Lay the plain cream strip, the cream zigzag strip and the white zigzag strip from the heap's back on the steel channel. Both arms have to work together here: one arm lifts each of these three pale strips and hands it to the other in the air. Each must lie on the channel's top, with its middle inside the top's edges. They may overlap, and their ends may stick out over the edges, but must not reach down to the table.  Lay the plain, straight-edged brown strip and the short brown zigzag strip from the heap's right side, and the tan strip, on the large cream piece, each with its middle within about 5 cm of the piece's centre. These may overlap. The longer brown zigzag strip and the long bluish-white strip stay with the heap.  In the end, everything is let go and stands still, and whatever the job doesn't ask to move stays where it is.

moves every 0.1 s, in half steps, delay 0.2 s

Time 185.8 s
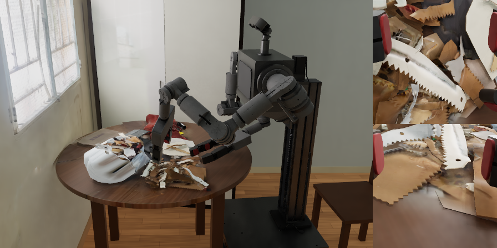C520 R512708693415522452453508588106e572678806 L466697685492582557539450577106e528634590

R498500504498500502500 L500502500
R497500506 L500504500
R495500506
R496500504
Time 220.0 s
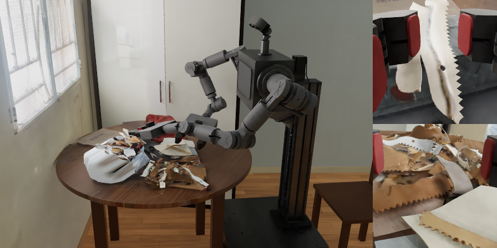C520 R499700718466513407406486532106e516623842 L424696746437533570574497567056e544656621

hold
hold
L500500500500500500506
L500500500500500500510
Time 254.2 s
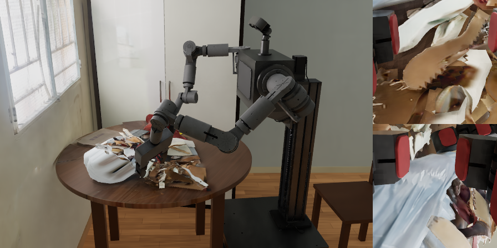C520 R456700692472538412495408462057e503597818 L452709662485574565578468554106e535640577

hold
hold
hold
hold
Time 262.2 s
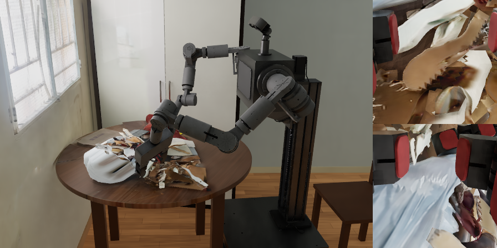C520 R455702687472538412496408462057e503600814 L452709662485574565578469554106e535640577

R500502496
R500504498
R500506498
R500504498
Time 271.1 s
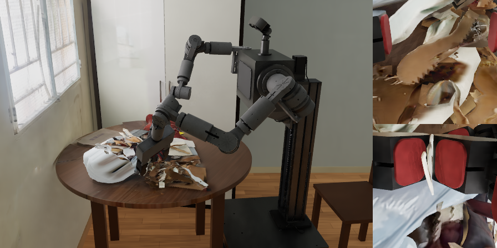C520 R449704670475557422489418443002e503589796 L455704661485574565579469553106e536639575

R502484502496500502500 L509468489
R505474507492500501500 L514450483
R509462511488500503500 L514444483
R510456515483500506500 L516442484
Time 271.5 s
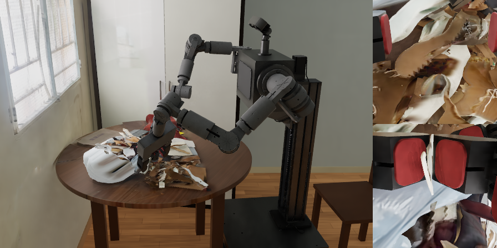C520 R451700670475555420489417446002e503588798 L457696658485574565579469553106e536637572

R512452517479500506500 L518442484
R516450520479500506500 L520444486
R509470513487502505500 L511468493
R500492504 L502492498
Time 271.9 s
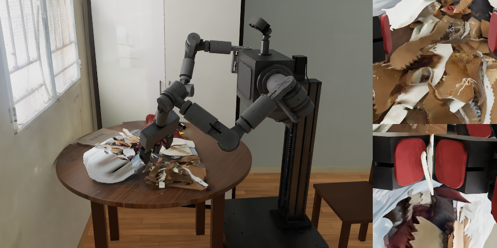C520 R453689674473542413494409458002e503587805 L461683655485574565579469553106e535634569

hold
hold
hold
R507496507496496500500 L504496500504504504500
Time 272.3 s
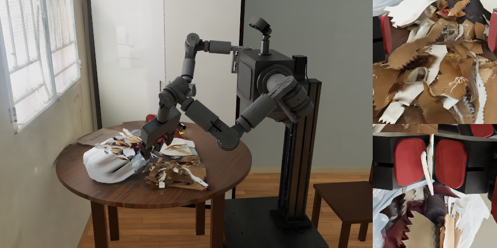C520 R454689675472540413494409460002e503588809 L461681655485574566579469553106e536633567

R517492514494494499500 L512492501509508509500
R515494512494496499500 L512492501507508507500
R515492512494496501500 L514490503509510509500
R521490514492494501500 L518486504513514513500
R519490514492494499500 L520488502513514513500
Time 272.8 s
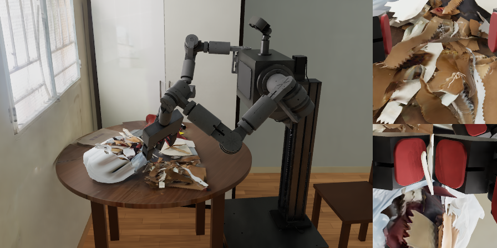C520 R456687677475537411495407463002e503590812 L464681655485570570583470547106e538636566

R519490514492494499500 L518488504511512511500
R520490516490494501500 L516490504509512509500
R520490516492494501500 L514490503509512511500
R520490516492494499500 L514490503509510511500
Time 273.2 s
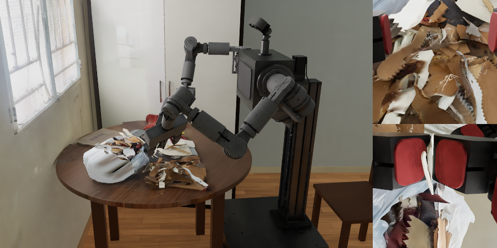C520 R461684680479531407497405469002e503593815 L467678656487563577590475536106e542640563

R521490514490494499500 L514490505509510509500
R521490514490494499500 L514490505509510509500
R523490514492492499500 L514490505511510511500
R523490514492494501500 L513492507511512511500
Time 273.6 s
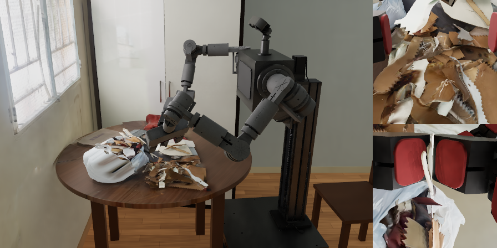C520 R465682683484523404498403477002e504597818 L470675657488555582595481526106e545642562

R523490514492494501500 L515492508509512509500
R521490514490494499500 L515492508509510509500
R523490514490494499500 L513492507509510511500
R523490514492494499500 L513494509509510511500
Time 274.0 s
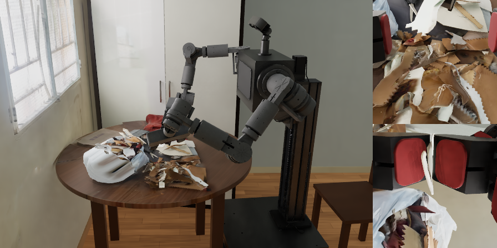C520 R469680686488518402499402482002e504600820 L473674658491549586597486518106e546644562

R513494507496496500500 L507496507506506505500
R511496507496496500500 L508496505506506505500
R515494510494496499500 L509496507507508507500
R517494508494496499500 L509496507507508507500
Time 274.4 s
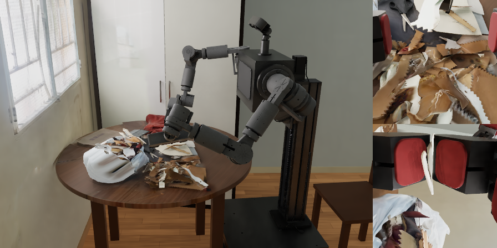C520 R473678689492512401499401488002e504603821 L475673659494544590599492511106e547646563

R515494508494496499500 L509496507505508507500
R513494507494496499500 L507496507505506507500
R511496507496496500500 L505496507505504507500
R508498505 L504496504504504504500
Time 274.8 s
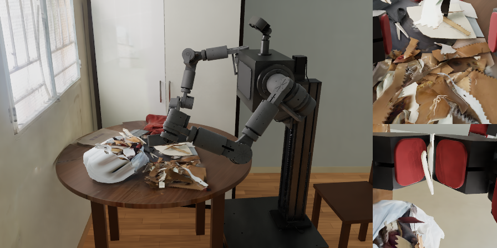C520 R476677690494508401499400492002e504606822 L477672660496540592600496506106e547646564

R508496505496498500500 L506498505504504502500
R510496505 L506498505504504504500
R510498505496498500500 L506498505504504504500
R508498505 L504498504504504502500
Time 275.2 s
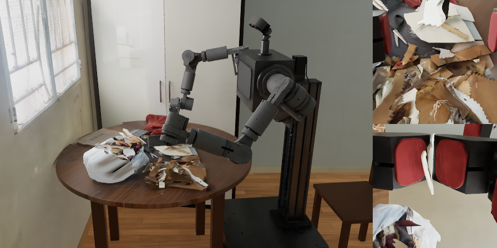C520 R478676692496506400499400494002e504608822 L478672662498537593600499502106e546646565

R506498503498498500500 L504498504504504502500
R506498503 L504498504
R506498503498498500500 L504498502502502502500
R504498502 L502498502
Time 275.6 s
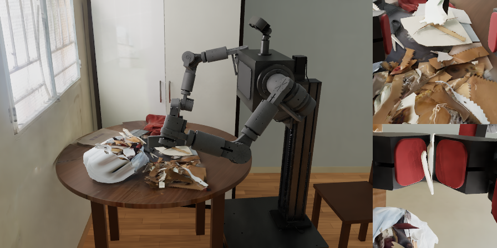C520 R479675692497504400500400496002e505609822 L479672662500535594600500500106e546646566

R504498502 L502500502502502502500
R504498502498500500500 L502500502502502502500
R504498502 L502498502502502502500
R504500502498498500500 L502498502502502502500
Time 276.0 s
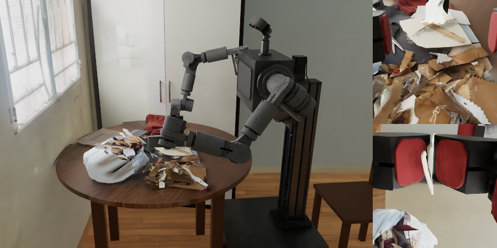C520 R480675693498503400499400497002e505610822 L479672663501534594600502499106e546646566

R504498502 L502498504502502502500
R506498503 L502498504502502502500
R504498502498498500500 L502500502502502502500
R504498502 L502500502502502502500
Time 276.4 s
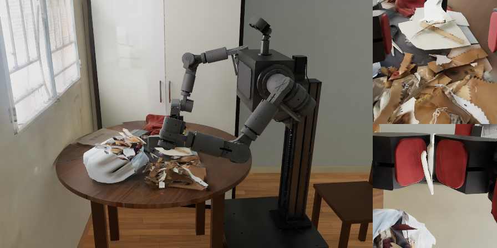C520 R481675693499502400499400498002e505611823 L480672663501533594600504497106e545646566

R506500503 L502498502
R504500502498500500500 L502498502502502502500
R502500500
hold
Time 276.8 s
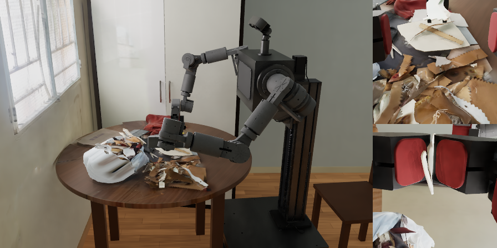C520 R481674694500500400499400500002e505612823 L480672664502532595600505496106e545646567

hold
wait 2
L501502512500502500483
L501504524500502500483
L501502528500502500500
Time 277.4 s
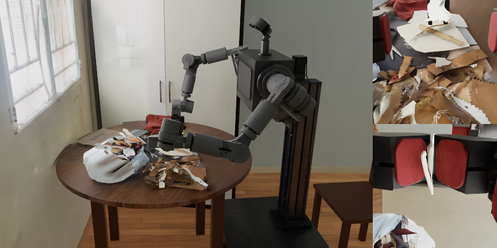C520 R482674694500500400499400500002e505612823 L480671664503531595600505495097e545646567

L499504526500502498508
L498504516500502498509
L500502516500502500484
L500502520500502500482
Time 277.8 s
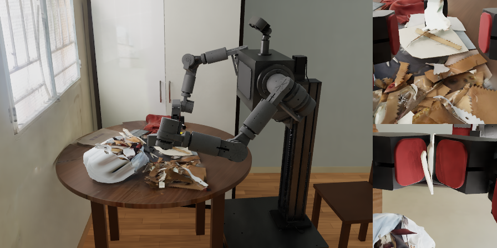C520 R482674694500500400499400500002e505612823 L481672669505531595600505493094e543646570

L500504520
L500502518500500500510
L500502516500502500511
L501504514
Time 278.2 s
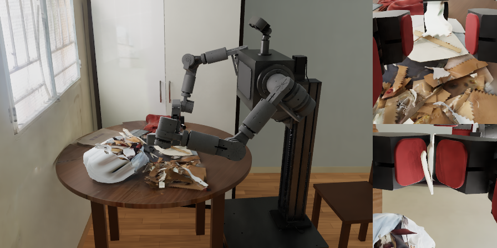C520 R482674694500500400499400500002e505612823 L481672673506531595600505492070e542646572

L499504514500500500488
L499504512500500500493
L501504510500500500508
L501504510500500500512
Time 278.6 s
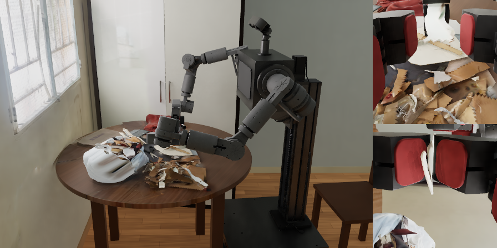C520 R482674694500500400499400500002e505612823 L481673676507531595600505491051e542647574

L501502508500500500506
L499502508
L499502506
L500502504500500500460
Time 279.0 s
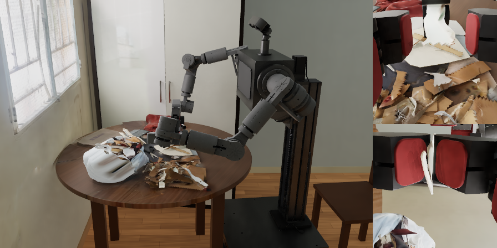C520 R482674694500500400499400500002e505612823 L481673678507531595599505491061e542647575

L500502504500500498460
L500502504500500498479
L500502504
L500504504
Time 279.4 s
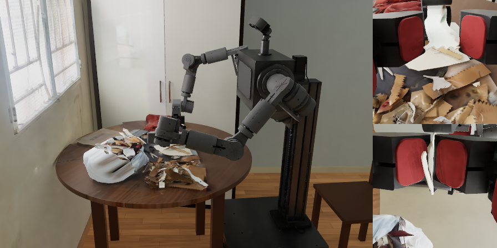C520 R483674693500500400500400500002e505612823 L481673680507530595599505491012e541648576

L500504502
L500502504
L500502504
L500502504
L500502504
L500502504
L500502504
L500502504
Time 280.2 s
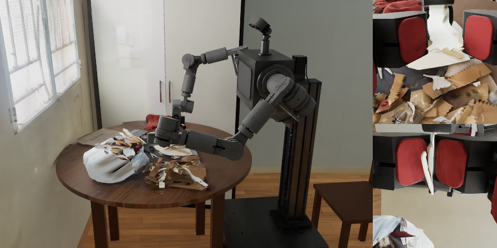C520 R483674694500500400500400500002e505612823 L481674681507531595600504491010e541648576

hold
L500502502
L502502502
hold
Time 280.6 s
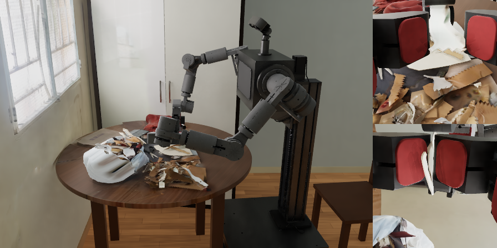C520 R483674694500500400500400500002e505612823 L481674681507531595600504491007e541648576

hold
hold
hold
R500500500500500500540
R500500500500500500540
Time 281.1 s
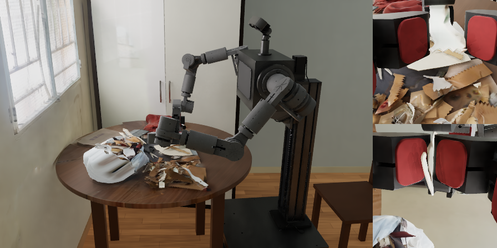C520 R483674694500500400500400500002e505612823 L481674682507531595600504491006e542648576

R500500500500500502507
hold
hold
hold
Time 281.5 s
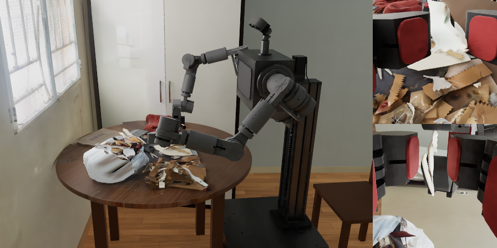C520 R483674694500500400500400500045e505612823 L481674682507531595600504491003e542648576

hold
R500500500500500500505
R500500500500500500505
hold
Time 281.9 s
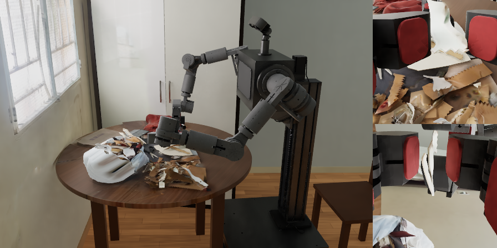C520 R483674694500500400500400500041e505612823 L481674682507531595600504491003e542648576

hold
hold
hold
hold
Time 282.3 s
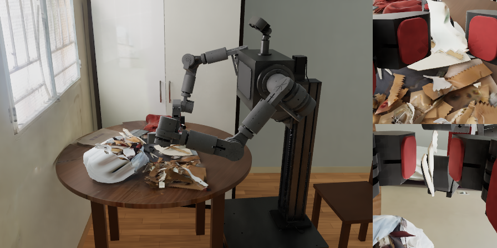C520 R483674694500500400500400500042e505612823 L481674682507531595600504491003e542648576

R500500500500500500505
hold
hold
hold
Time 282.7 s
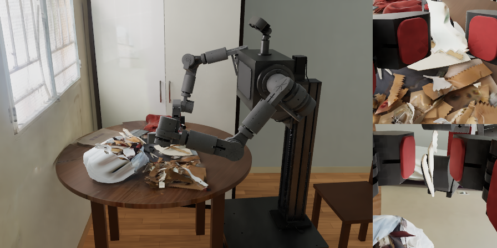C520 R483674694500500400500400500046e505612823 L481674682507531595600504491003e542648576

hold
hold
hold
hold
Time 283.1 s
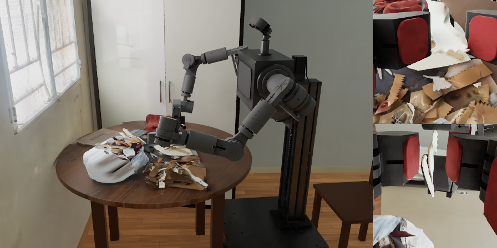C520 R483674694500500400500400500038e505612823 L481674682507531595600504491003e542648576

hold
hold
hold
hold
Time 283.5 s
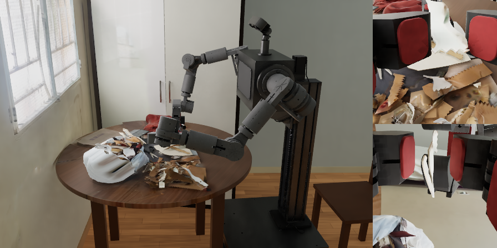C520 R483674694500500400500400500045e505612823 L481674682507531595600504491003e542648576

hold
hold
hold
hold
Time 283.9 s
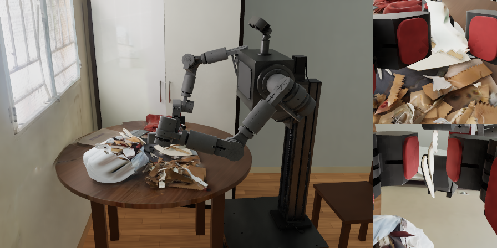C520 R483674694500500400500400500042e505612823 L481674682507531595600504491003e542648576

hold
hold
hold
hold
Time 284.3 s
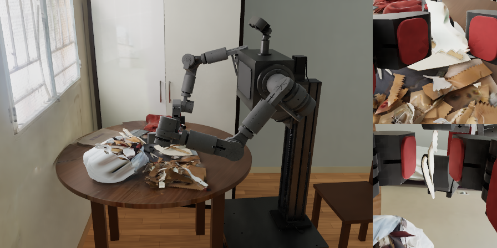C520 R483674694500500400500400500042e505612823 L481674682507531595600504491003e542648576

hold
hold
hold
hold
